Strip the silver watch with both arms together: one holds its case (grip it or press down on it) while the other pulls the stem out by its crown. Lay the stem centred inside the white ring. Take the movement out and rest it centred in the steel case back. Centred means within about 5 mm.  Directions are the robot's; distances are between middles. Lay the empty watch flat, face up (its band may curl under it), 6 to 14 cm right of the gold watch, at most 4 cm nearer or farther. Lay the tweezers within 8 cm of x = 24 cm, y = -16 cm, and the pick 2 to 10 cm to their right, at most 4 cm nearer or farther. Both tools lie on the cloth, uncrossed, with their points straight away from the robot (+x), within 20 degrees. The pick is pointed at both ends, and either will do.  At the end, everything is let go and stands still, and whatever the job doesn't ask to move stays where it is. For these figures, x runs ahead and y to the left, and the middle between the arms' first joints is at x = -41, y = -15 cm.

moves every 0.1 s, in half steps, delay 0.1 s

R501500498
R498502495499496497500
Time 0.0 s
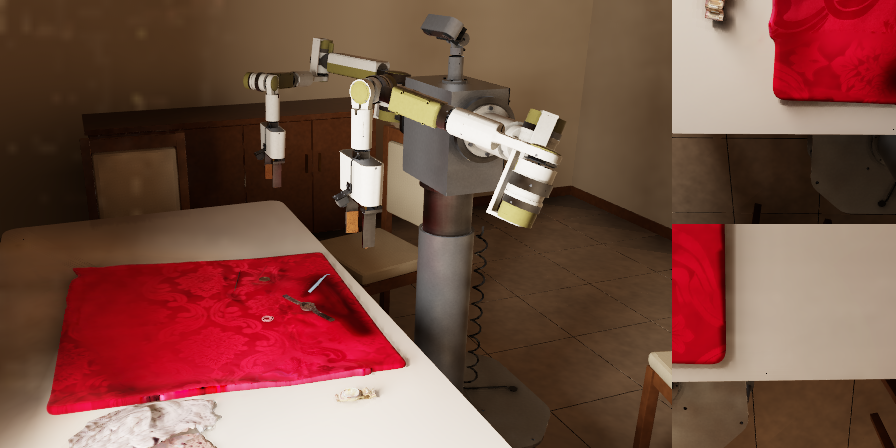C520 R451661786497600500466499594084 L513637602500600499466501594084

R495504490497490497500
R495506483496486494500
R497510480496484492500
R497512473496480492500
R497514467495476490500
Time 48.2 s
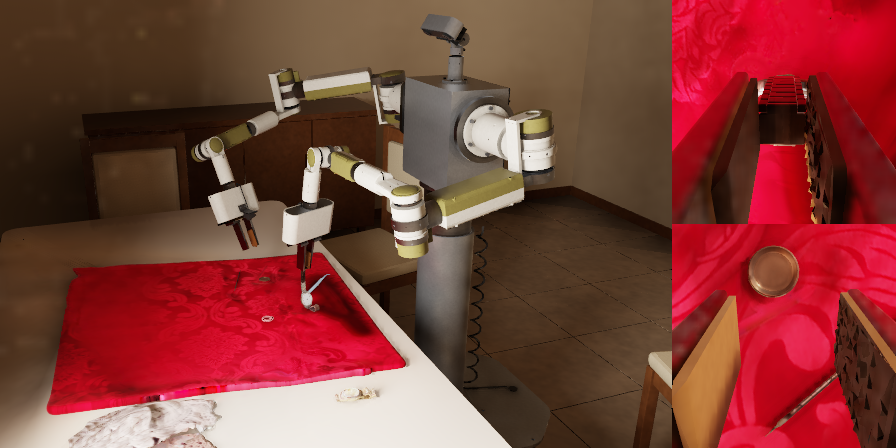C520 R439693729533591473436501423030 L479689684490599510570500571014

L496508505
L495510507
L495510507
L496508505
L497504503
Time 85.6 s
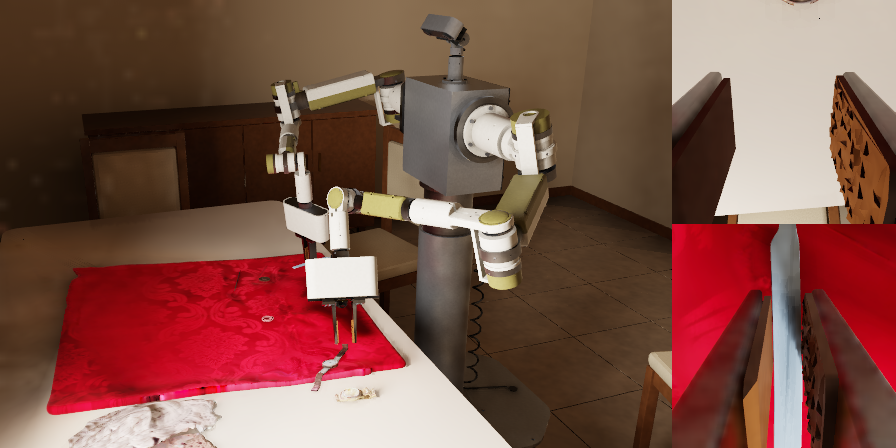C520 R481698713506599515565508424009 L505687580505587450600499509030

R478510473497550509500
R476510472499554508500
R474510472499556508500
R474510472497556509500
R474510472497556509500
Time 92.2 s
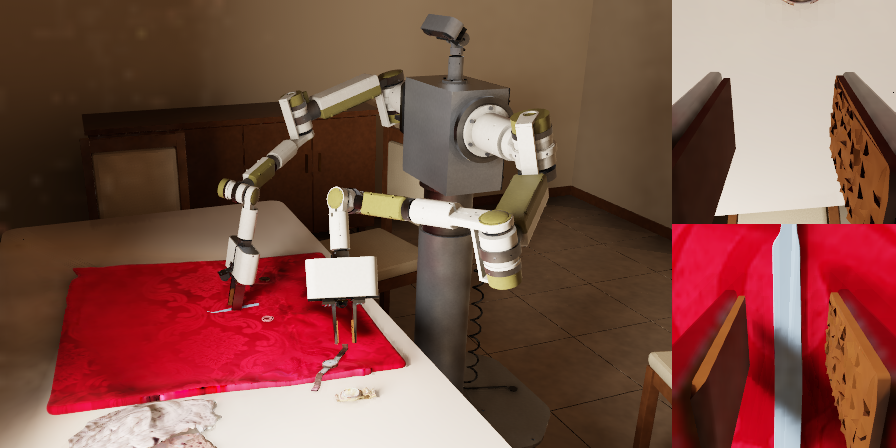C520 R432715678481598492459500591024 L505687580505587450600499509030

hold
R500492500
R500484500
R501476498500500500494
R498472499500500500494
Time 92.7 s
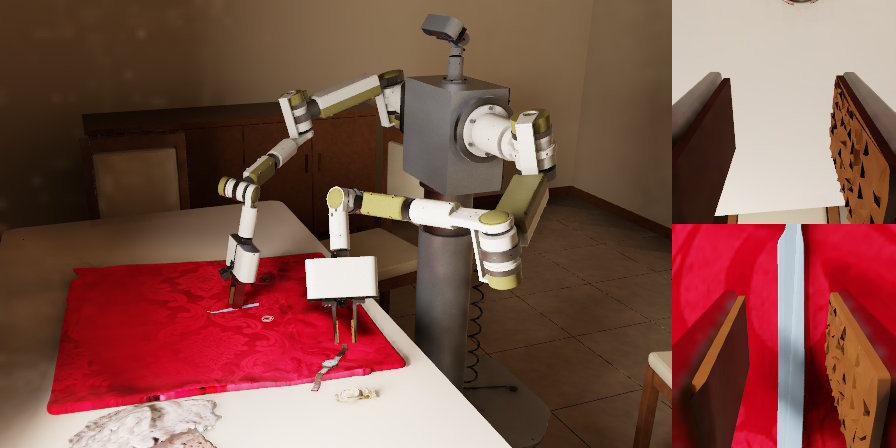C520 R433713678481598492459500591021 L505687580505587450600499509030

R498470499
R498482499
R498494499
hold
hold
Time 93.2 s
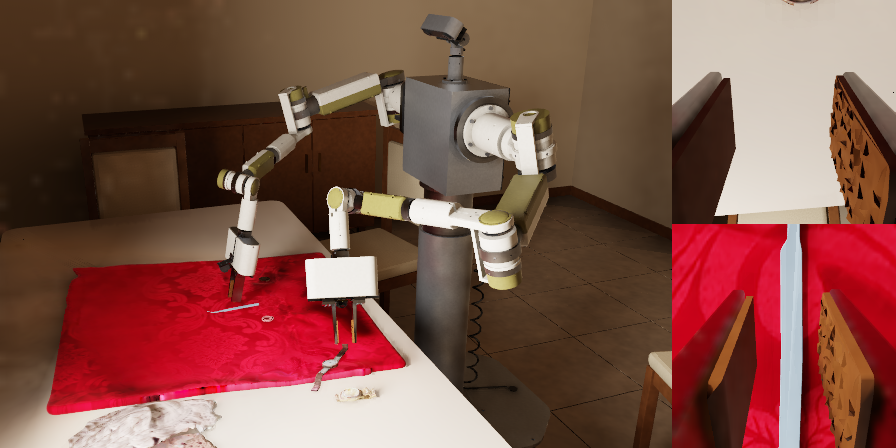C520 R432709678481598492459500591019 L505687580505587450600499509030

hold
R499502502
R497502509500494500500
R494502517501486498500
R490504528503480499500
R488506534503474499500
R485506541501470498500
R484508550501468496500
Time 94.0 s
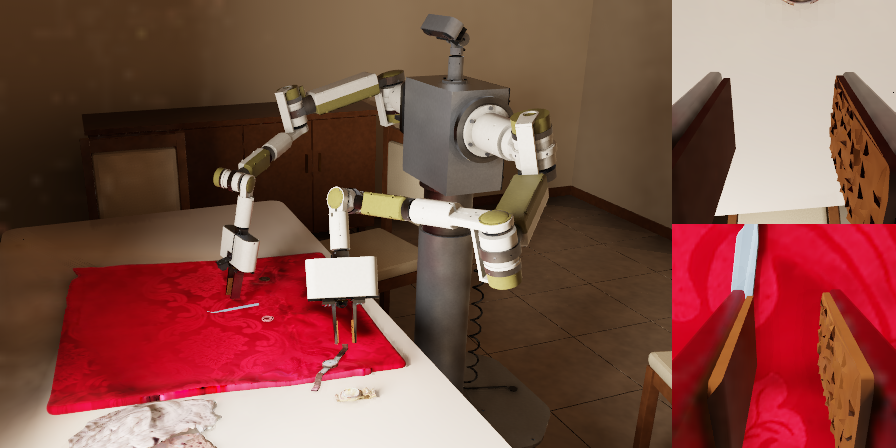C520 R430709685485598489440499580019 L505687580505587450600499509030

R485508554503464497500
R488506557501460498500
R491504561501458498500
R490504564501458498500
R492502563498458499500
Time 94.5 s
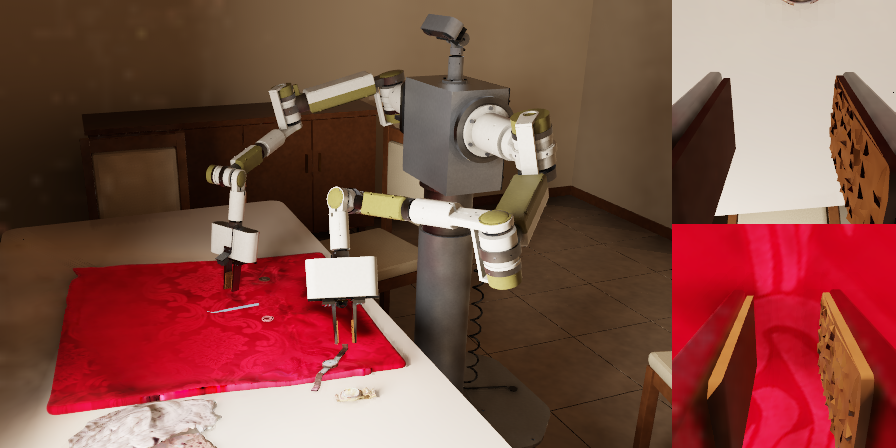C520 R427711699492599486414500551019 L505687580505587450600499509030

R496502564498460499500
R498502563498462499500
R500500559497464501500
R501498556497466501500
R504498548497468501500
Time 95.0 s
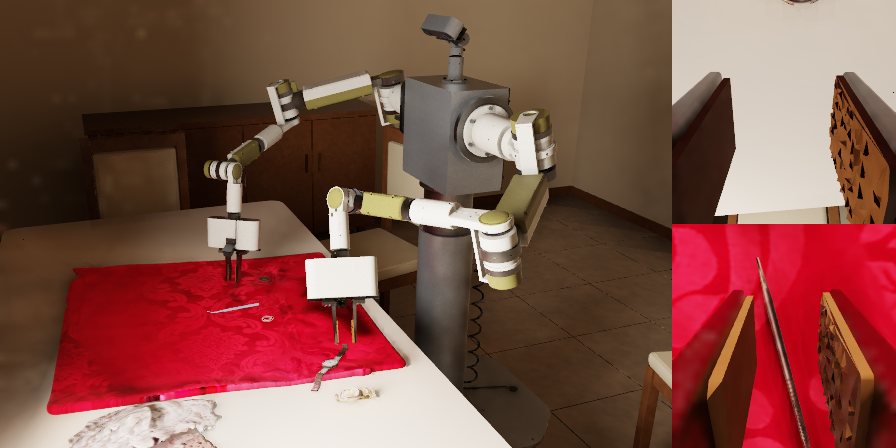C520 R427711715497598482401500516019 L505687580505587450600499509030

R504498542497474501500
R505498534498480499500
R504500525498486499500
R501500515497492501500
R500500506
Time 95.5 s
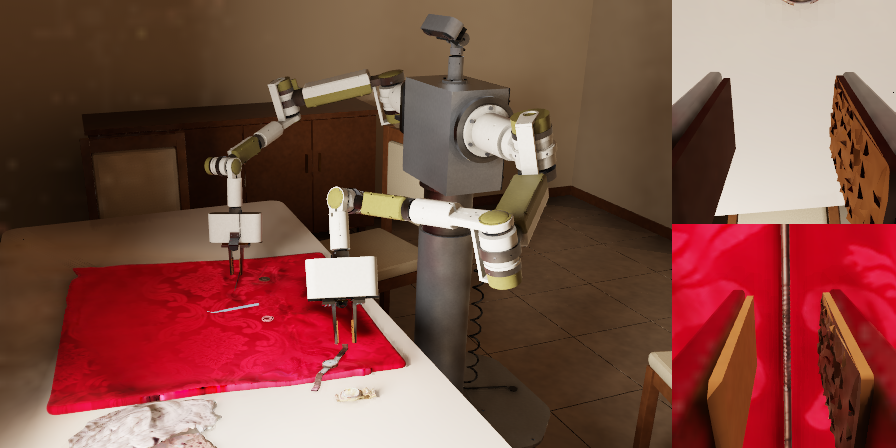C520 R428710722500598479400500499019 L505687580505587450600499509030

hold
hold
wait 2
R500504500
R502510501
R502512501
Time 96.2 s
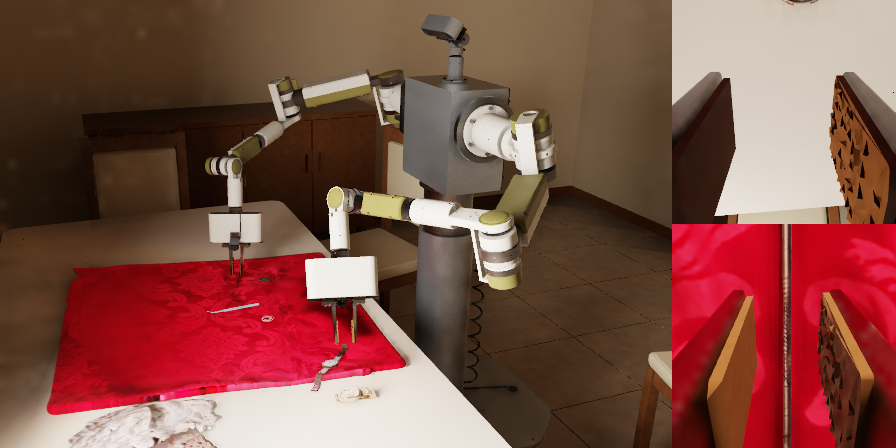C520 R429711722500598479400500499019 L505687580505587450600499509030

R500510500
R500508500
R500506500
R500506500
R502506501
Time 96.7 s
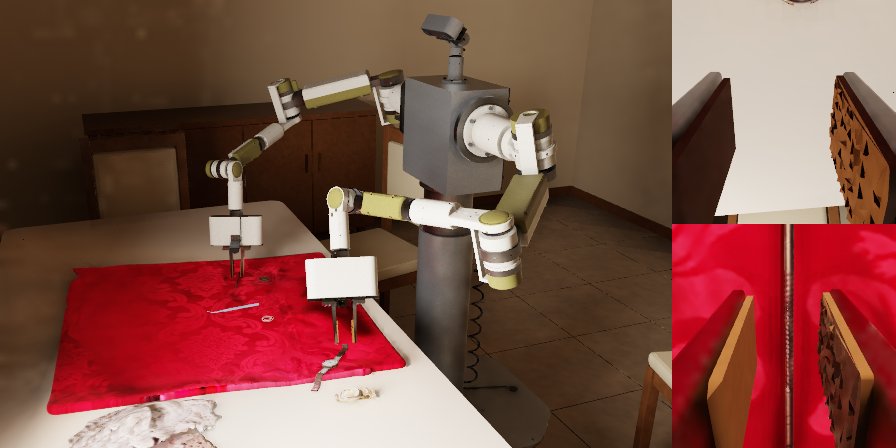C520 R429713722500598479400500499019 L505687580505587450600499509030

R502506501
R500504500500502500500
R500504500
R500506500
R500504500
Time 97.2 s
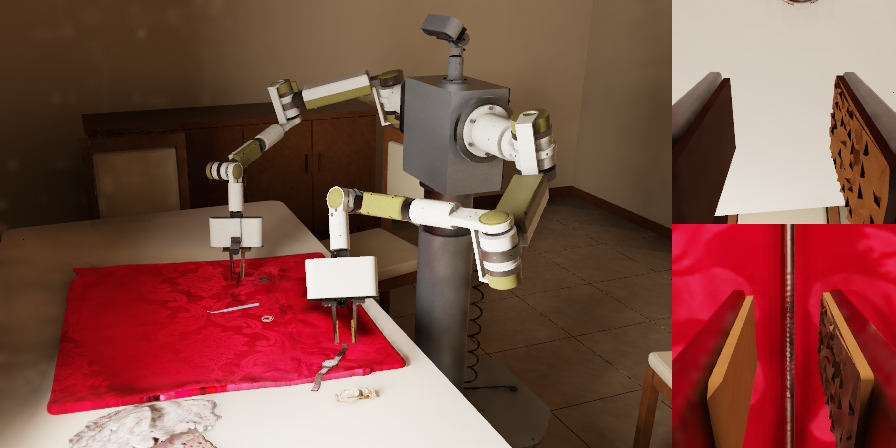C520 R429714723500598479400500499019 L505687580505587450600499509030

R500504500
R500504500
R500504500
R500504500
R500504500
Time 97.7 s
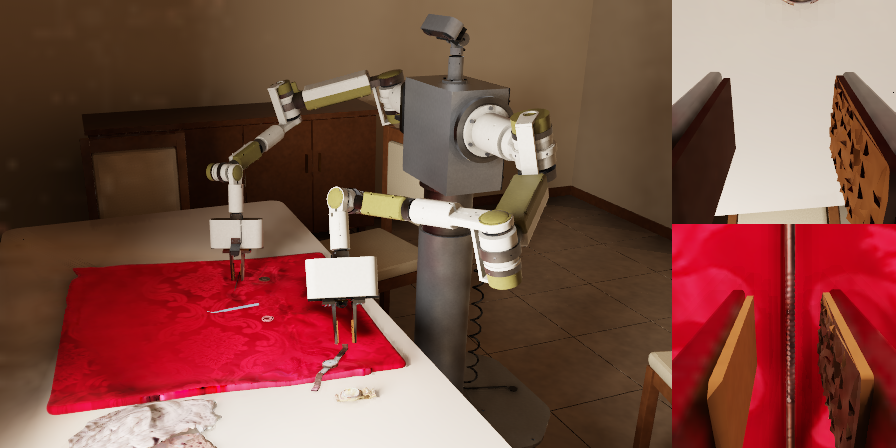C520 R429715722500598479400500499019 L505687580505587450600499509030

R500504500
R500504500
R500504500
hold
hold
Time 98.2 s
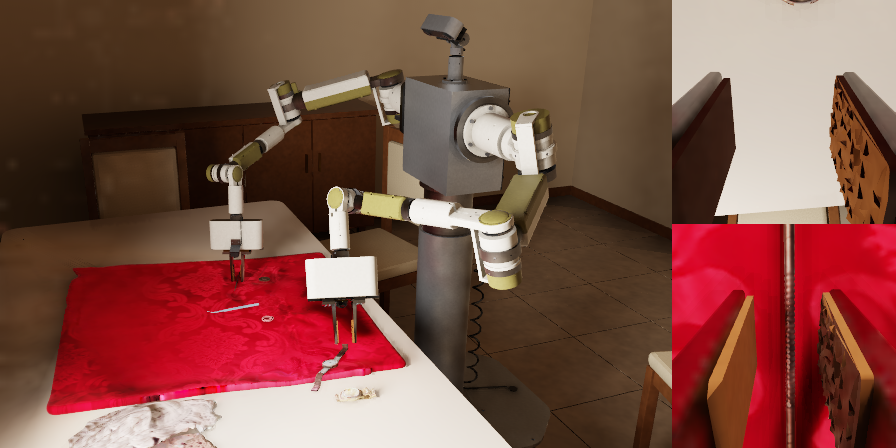C520 R429716722500598479400500500019 L505687580505587450600499509030

hold
hold
R500502500
R502504501
hold
hold
hold
hold
R500502500
R500504500
R500504500
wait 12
R502502501
R502500501
R500500500500500500494
R500502500500500500494
R500502500500500500491
R498500499500500500491
R500496500500500500494
R497498501500500500495
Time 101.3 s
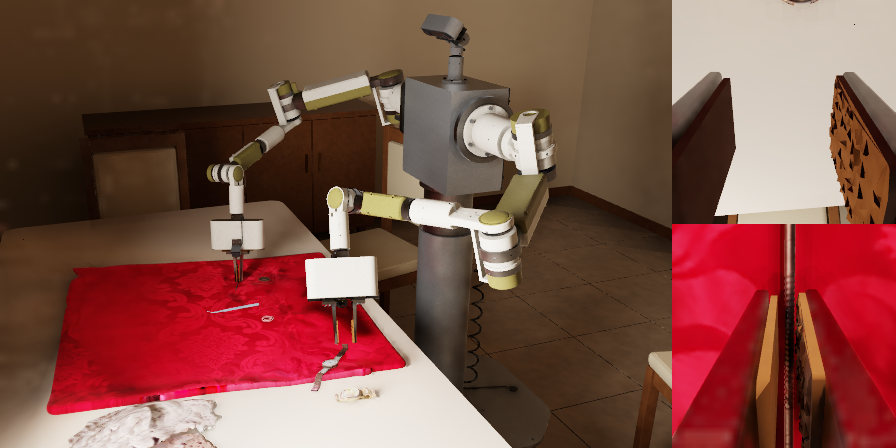C520 R430716722501598479400500499002 L505687580505587450600499509030

hold
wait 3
R500490500500500500504
R500482500
R500476500
R500472500
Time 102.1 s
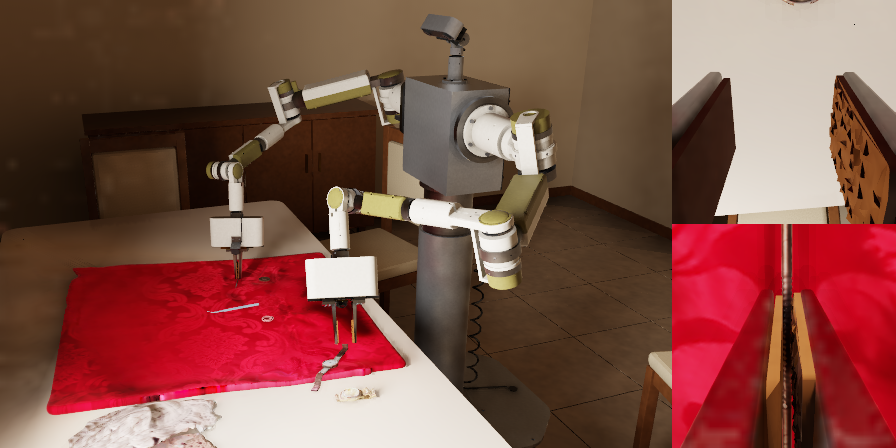C520 R429712723501598479400500499002 L505687580505587450600499509030

R498470499
R498480499
R498492499
hold
hold
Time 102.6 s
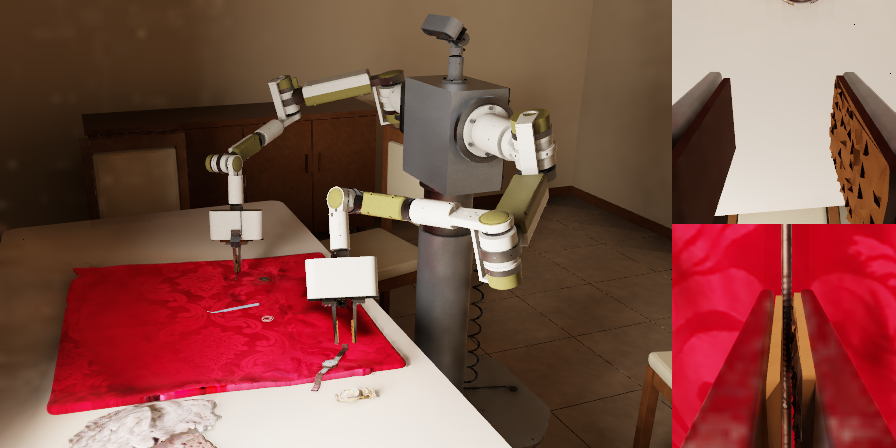C520 R429708723500598479400500499002 L505687580505587450600499509030

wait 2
R498502495502506501500
R495504485503514499500
R495504479503520499500
R492504474503528499500
R492506469503532499500
R491506465503534499500
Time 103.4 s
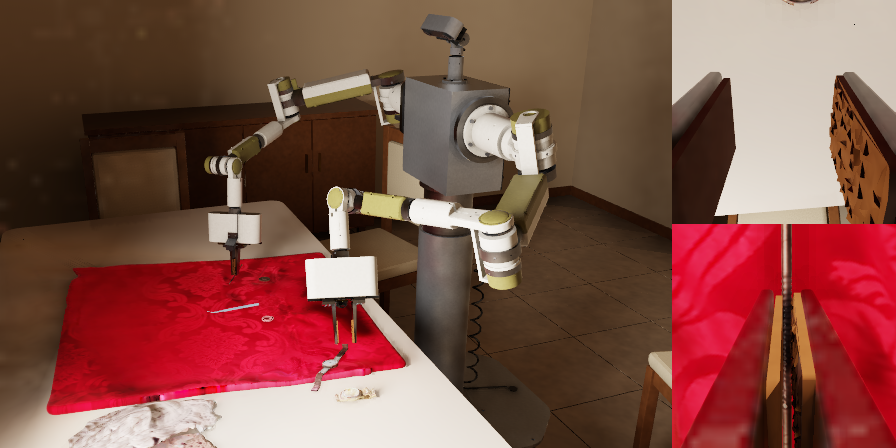C520 R427710717497598482402501522002 L505687580505587450600499509030

R493506461503538499500
R494504457504542501500
R495504456502542501500
R495504454502542501500
R495504454501544503500
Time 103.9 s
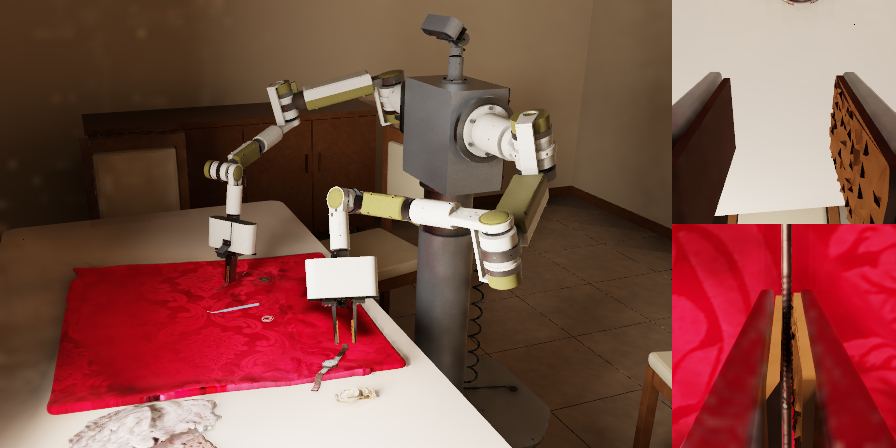C520 R425711707491599487419500559002 L505687580505587450600499509030

R500502453499544502500
R500500458499542502500
R502500460499540502500
R503500463499536504500
R504498465497532503500
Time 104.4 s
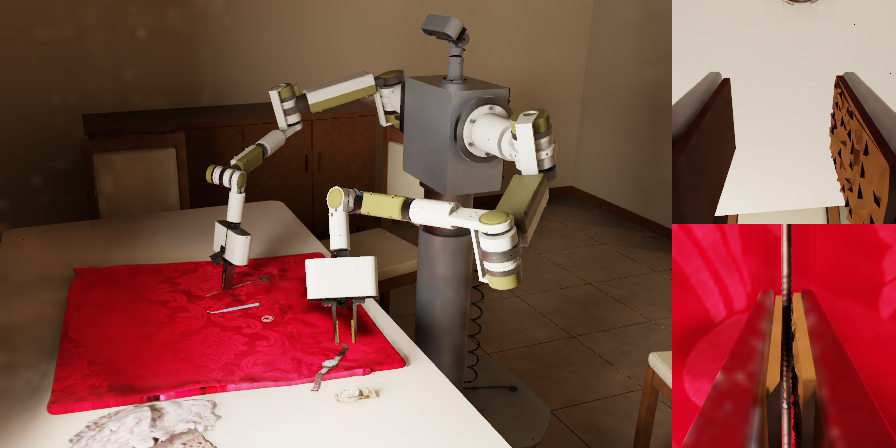C520 R424711697484598491448499586002 L505687580505587450600499509030

R505498470497528503500
R502498477499522502500
R502500484499516502500
R502500490499510502500
R501500496
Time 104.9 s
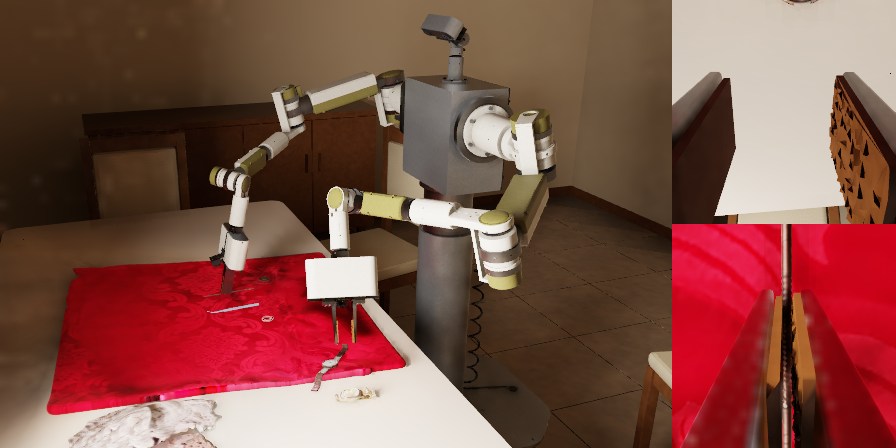C520 R425711691480598493465500594002 L505687580505587450600499509030

hold
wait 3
R500508500
R500516500
R502514501
R502512501
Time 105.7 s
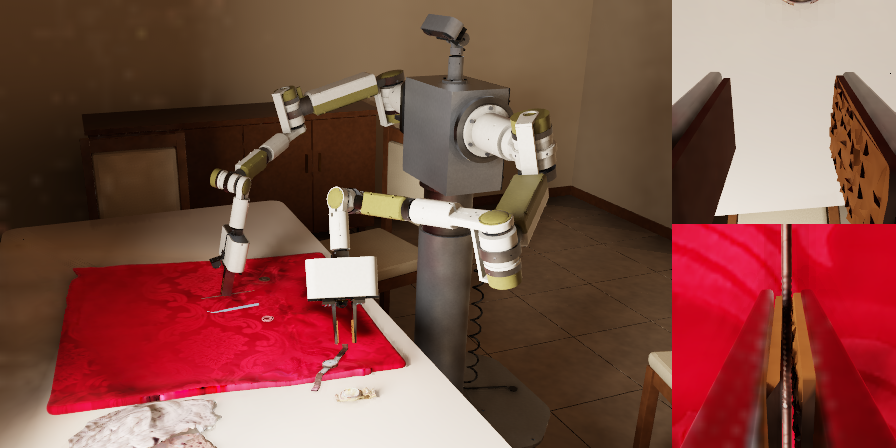C520 R425713691480598493466499594002 L505687580505587450600499509030

R500514500
R501512498
R501508498
R500504500500500500517
R500502500500500500517
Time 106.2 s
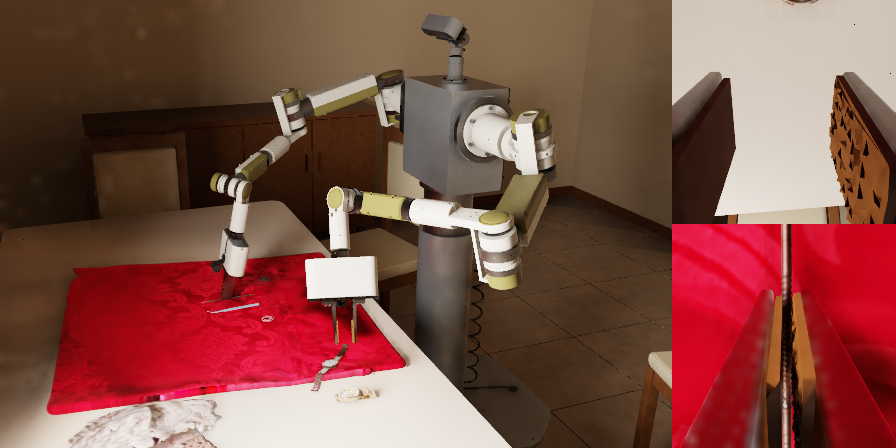C520 R425715691480598493466500594011 L505687580505587450600499509030

R500500500500500500506
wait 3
R500492500
R500484500
R500476500
R500472500
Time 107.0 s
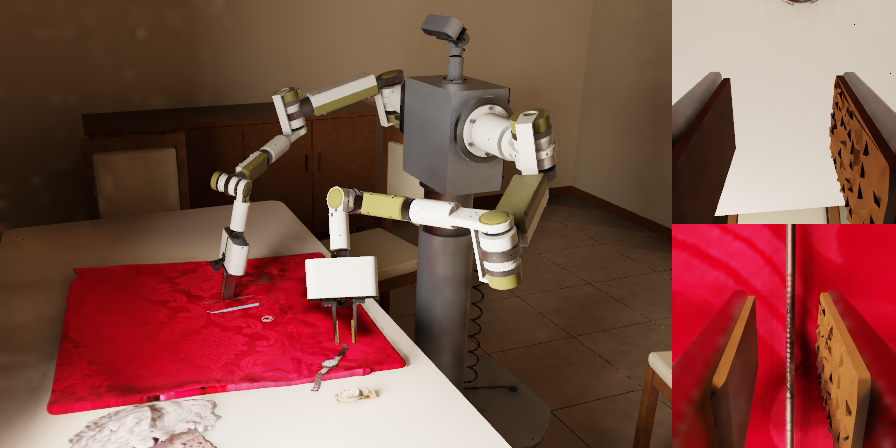C520 R425713691480598493466499594018 L505687580505587450600499509030

R498470499
R498482499
R498494499
hold
hold
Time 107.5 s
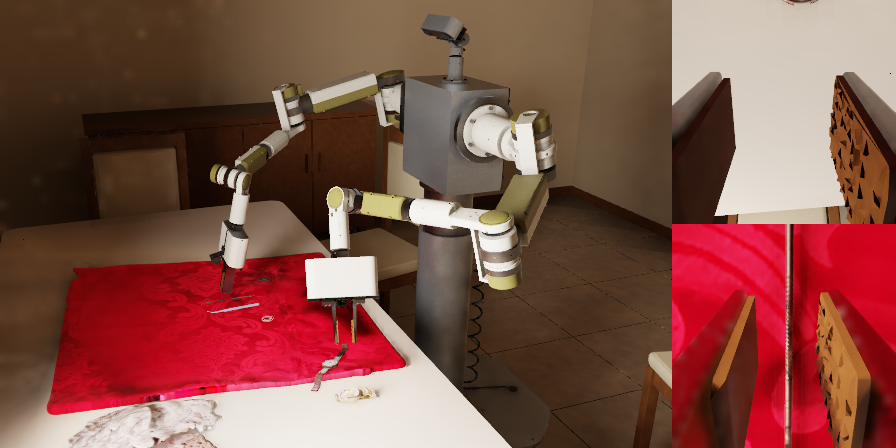C520 R425709691480598493466499594018 L505687580505587450600499509030

hold
R486476544503500492500
R464418636510502478500
R455366696513502469500
R466376660507502475500
R483440570500502489500
R497486514
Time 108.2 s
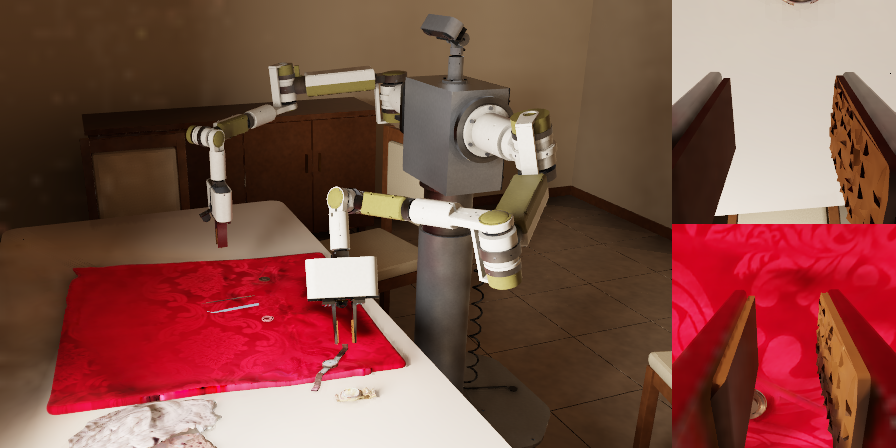C520 R418686724500600501467499594018 L505687580505587450600499509030

hold
hold
hold
hold
hold
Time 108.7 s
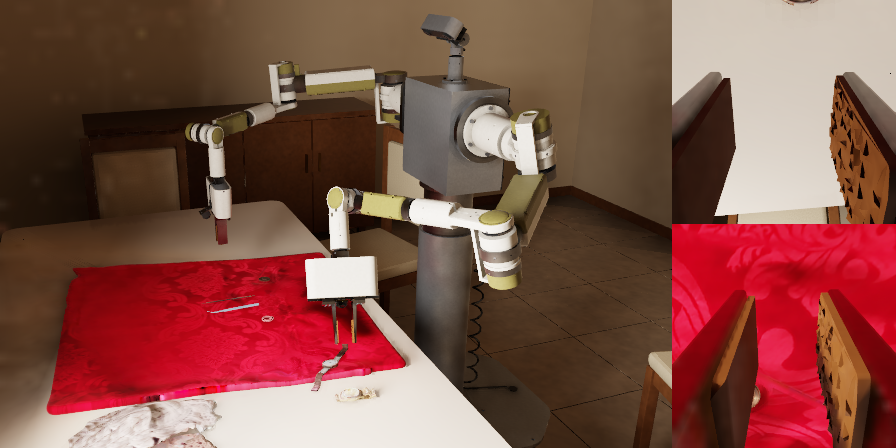C520 R419686724500600500466500594018 L505687580505587450600499509030

hold
hold
hold
hold
hold
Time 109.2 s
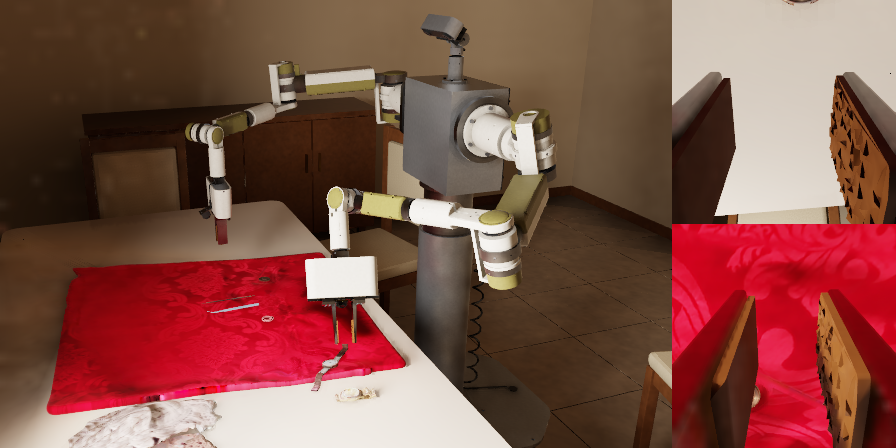C520 R419686724500600500466500594018 L505687580505587450600499509030

hold
hold
hold
hold
hold
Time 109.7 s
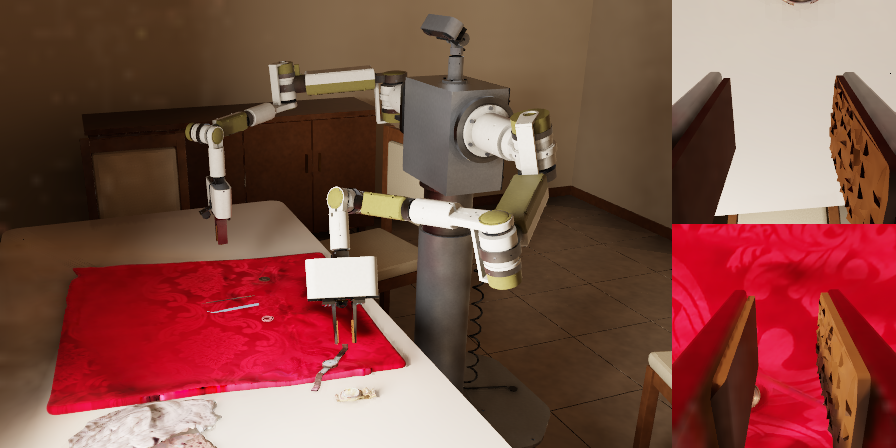C520 R419686724500600500466500594018 L505687580505587450600499509030

done
